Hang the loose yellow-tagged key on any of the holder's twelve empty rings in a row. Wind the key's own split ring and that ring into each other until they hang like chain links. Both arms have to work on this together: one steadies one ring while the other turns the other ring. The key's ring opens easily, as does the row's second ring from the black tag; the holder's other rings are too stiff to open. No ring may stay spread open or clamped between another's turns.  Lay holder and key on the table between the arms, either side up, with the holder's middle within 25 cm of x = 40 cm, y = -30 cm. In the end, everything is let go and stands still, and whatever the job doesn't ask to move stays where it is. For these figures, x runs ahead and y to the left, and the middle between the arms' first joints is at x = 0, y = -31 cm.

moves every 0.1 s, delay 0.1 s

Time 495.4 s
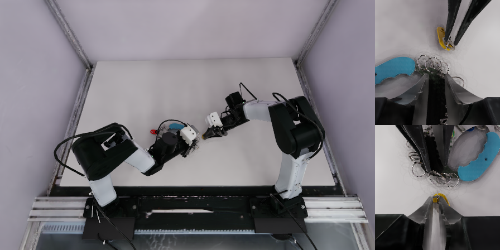C560 R512703351413543476466482592003 L500706349569538562564509423017

L506501500504506496495
L504502500504507497500
L504500500503507498500
L504500499503507498500
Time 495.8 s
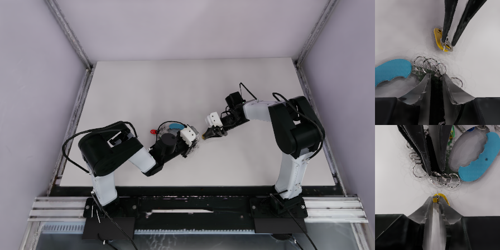C560 R512703351413543476466482592003 L501707350572535560562508422012

L503500498502506499500
L503500498502505499500
L503500498502504499500
L503500498502503499500
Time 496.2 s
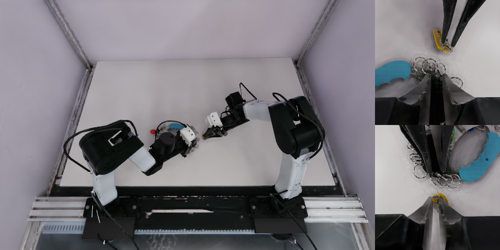C560 R512703351413543476466482592003 L502707350574534558559508420012

L502500498502503499500
hold
hold
hold
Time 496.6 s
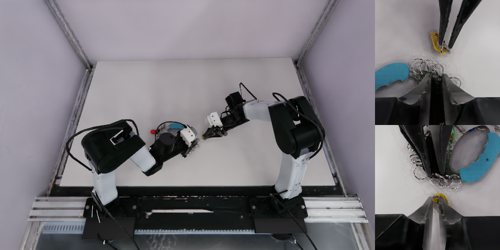C560 R512703351413543476466482592003 L502707350576532557557509419012

hold
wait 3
L499501501
L499500503499501501500
L499500503500503501500
